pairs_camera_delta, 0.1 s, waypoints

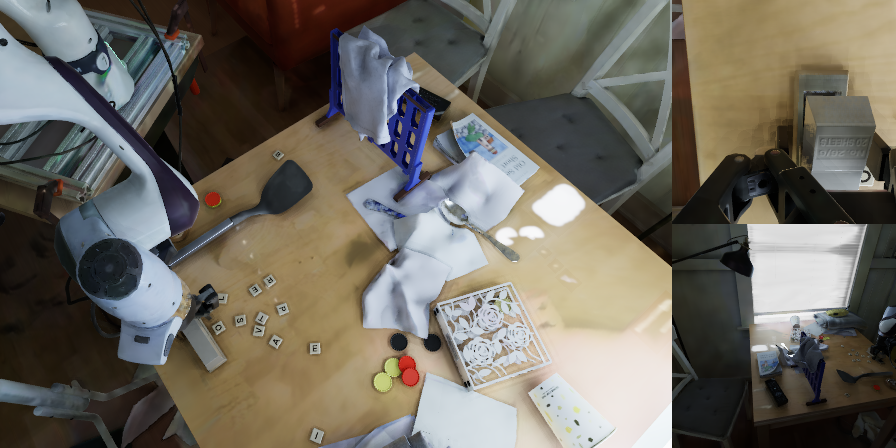R -264 185 811, -3 40 92, 79 -56 26, 56. Camera 820, 0 -45 -89

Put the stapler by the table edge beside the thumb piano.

position x=+0 y=+3 z=+1 rotation rx=-0.5 ry=+0.0 rz=+0.3 grip=+1
